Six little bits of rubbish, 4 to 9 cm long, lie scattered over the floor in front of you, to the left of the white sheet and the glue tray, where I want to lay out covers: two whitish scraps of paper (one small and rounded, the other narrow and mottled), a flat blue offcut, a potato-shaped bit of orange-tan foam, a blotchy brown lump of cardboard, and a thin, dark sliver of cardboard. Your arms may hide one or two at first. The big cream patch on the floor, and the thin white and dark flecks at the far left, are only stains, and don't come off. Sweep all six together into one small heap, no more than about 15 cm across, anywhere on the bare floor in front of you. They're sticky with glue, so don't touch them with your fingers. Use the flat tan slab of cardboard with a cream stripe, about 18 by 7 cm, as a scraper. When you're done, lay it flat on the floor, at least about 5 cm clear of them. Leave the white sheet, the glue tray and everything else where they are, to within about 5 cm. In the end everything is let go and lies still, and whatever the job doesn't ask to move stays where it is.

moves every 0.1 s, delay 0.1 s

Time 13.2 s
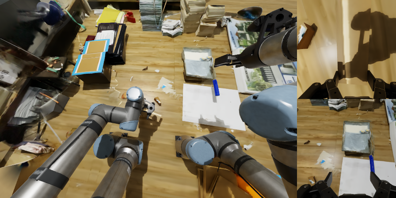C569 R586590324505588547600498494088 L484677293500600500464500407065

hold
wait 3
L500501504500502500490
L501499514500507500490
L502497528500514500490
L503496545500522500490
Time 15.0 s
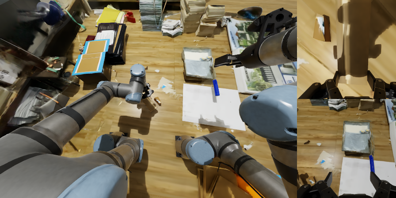C569 R586590324505588547600498494088 L486678327499600501420500440065

L500501502
hold
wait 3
L501506501
L501512501
L501517502
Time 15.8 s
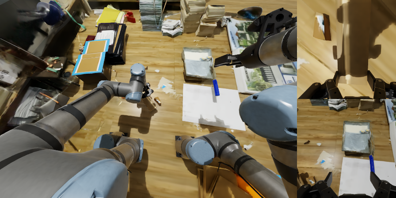C569 R586590324505588547600498494088 L486678328499600502419500441065

L501522501
L500521500
L500522500
L500522500
L500523501
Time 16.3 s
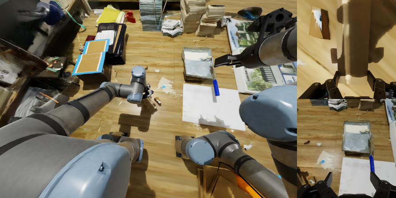C569 R586590324505588547600498494088 L486684329499600502419500441065

L501524501
L501522501
L501519501
L502515500500498500490
L504511500500496500490
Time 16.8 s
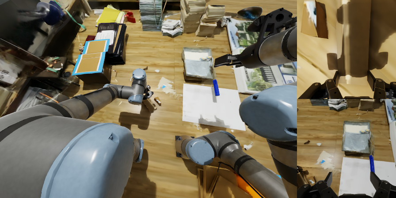C569 R586590324505588547600498494088 L486690329499600502419500441065

L505507500500494500490
L510504503500490500490
L514502505500486501490
L517501509500482501490
L519501511500479501490
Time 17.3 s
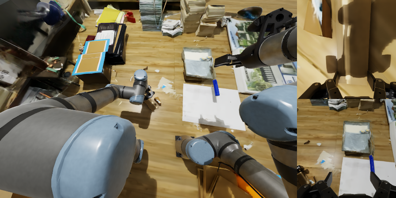C569 R586590324505588547600498494088 L489692330499600502425500434065

L520501512500478501490
L520500513500477501490
L520500514500477501490
L519500514500477501490
L518500515501477501490
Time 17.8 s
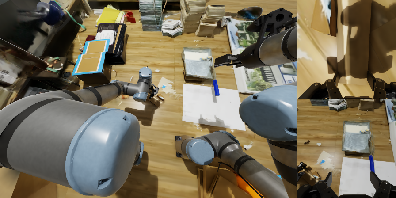C569 R586590324505588547600498494088 L495692334497600501443500418065

L517500516501478501490
L517500517501478501490
L516500518500478501490
L515500519500477501490
L514501519500477501490
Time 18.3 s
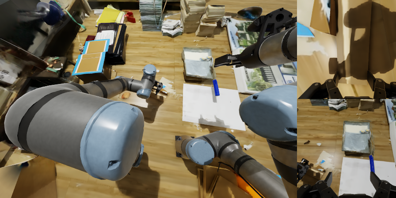C569 R586590324505588547600498494088 L500692340496600502463500407065

L513501520500477501490
L512501521500477501490
L511500521500477501490
L510500522500477501490
L508500522500477501490
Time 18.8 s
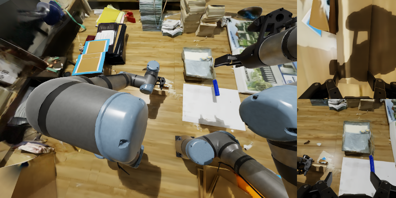C569 R586590324505588547600498494088 L503692346495600501487500401065

L507500522500477501490
L506500523500477501490
L505500523500477501490
L504500523500477500490
L503500523500477500490
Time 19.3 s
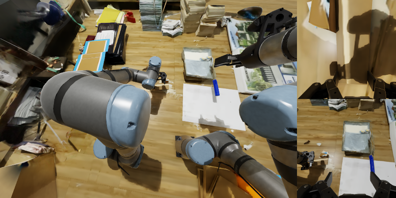C569 R586590324505588547600498494088 L505692353494600500510500401065

L501500524500477500490
L500500524499477500490
L499500524499477500490
L498501524499477500490
L497501523500478500490
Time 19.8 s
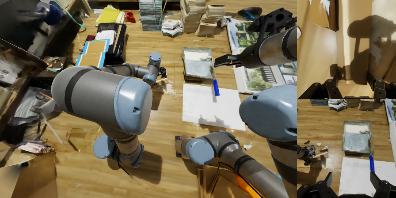C569 R586590324505588547600498494088 L506692360495600498534500406065

L496501523500478500490
L496500518500482500490
L497500514500486500490
L499497506500491500490
L502495500500495500490
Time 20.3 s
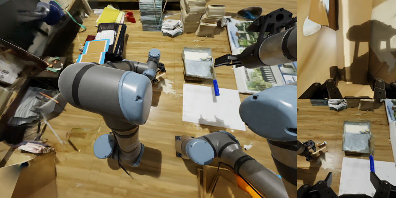C569 R586590324505588547600498494088 L505692366495600497551500414065

L509480487
L515465476
L520446468
L522434463
L518446470
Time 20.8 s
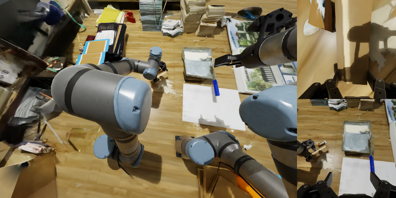C569 R586590324505588547600498494088 L508683361495600497553500415065

L512461478
L507476487
L504487493
L502493496
L501496498
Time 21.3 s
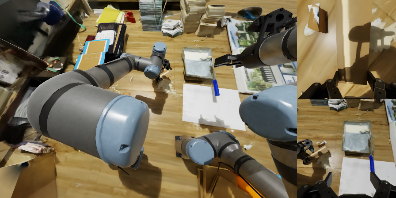C569 R586590324505588547600498494088 L511674356495600497553500415065

L501498499
hold
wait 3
L497500500500498500490
L491499497500494500490
L482496492500488500490
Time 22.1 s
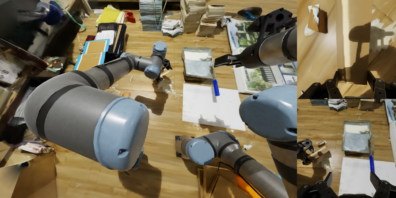C569 R586590324505588547600498494088 L511673356495600497553500415065

L470494485500480500490
L459492477500473500490
L449491469500465500490
L441491461500458500490
L435492453501451500490
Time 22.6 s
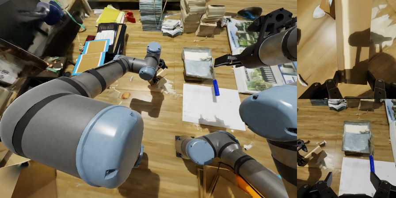C569 R586590324505588547600498494088 L500670350496600496573500432065

L432494445501446500490
L432498438501442499490
L434503432501439499490
L438508428500437499490
L444513425500436499490
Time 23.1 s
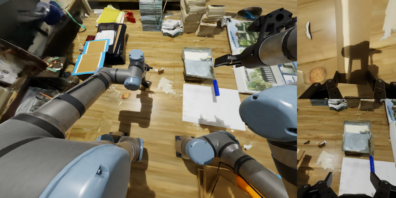C569 R586590324505588547600498494088 L480669333499600496599500484065

L451518424500436500490
L458523425500438500490
L465526428500440500490
L472529432499444500490
L478530438499448499490
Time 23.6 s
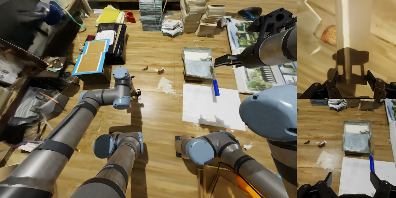C569 R586590324505588547600498494088 L466675311502600497588500547065

L483530445499454499490
L488528454499460499490
L492524463499468500490
L495518474500476500490
L497512483500485500490
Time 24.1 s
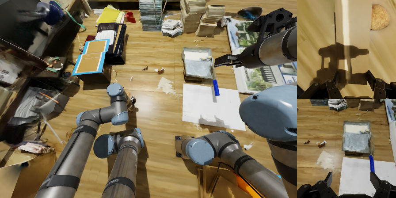C569 R586590324505588547600498494088 L462682297504600497561500579065

L498507490500491500490
L499504494500496500490
L500503497
L500502498
L500502499
